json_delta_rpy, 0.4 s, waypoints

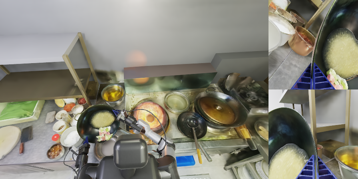R 530 140 289, 55 81 20, 83 -56 -2, 5. L 337 392 160, 100 8 -3, 8 -74 67, 4. Camera -92 -43 1227, 68 -2 -73, -6 -100 -2

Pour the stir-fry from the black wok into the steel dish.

{"right": {"position": {"x": -31.0, "y": -12.1, "z": 33.5}, "rotation": {"roll": 4.8, "pitch": -10.4, "yaw": -0.6}, "grip": 0.00}, "left": {"position": {"x": -4.1, "y": -2.8, "z": 13.6}, "rotation": {"roll": 3.8, "pitch": -10.2, "yaw": -0.3}, "grip": 0.00}}
